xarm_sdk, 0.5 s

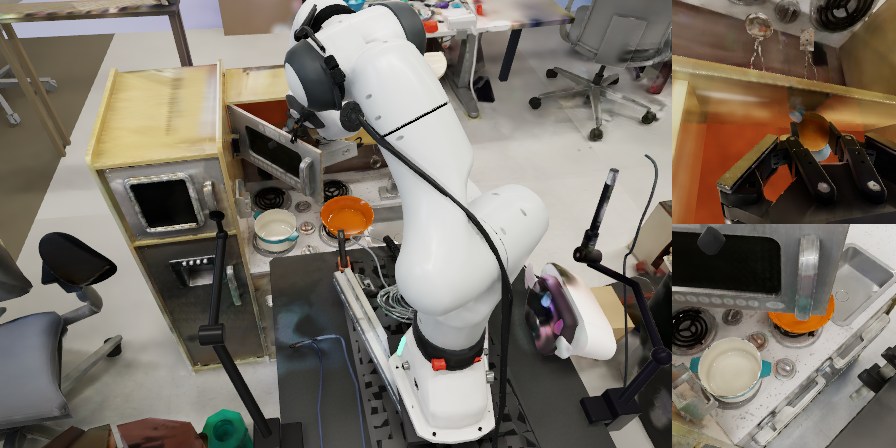R 718 222 335, 71 34 -62, -42 91 2, 37. Camera -404 236 1169, 67 -7 -74, -10 -99 0
arm.set_servo_cartesian([718.4, 222.3, 335.3, 178.1, 51.9, -156.8])
arm.set_gripper_position(357)

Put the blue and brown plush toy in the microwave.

arm.set_servo_cartesian([723.5, 223.0, 334.9, 179.0, 53.0, -156.2])
arm.set_gripper_position(579)
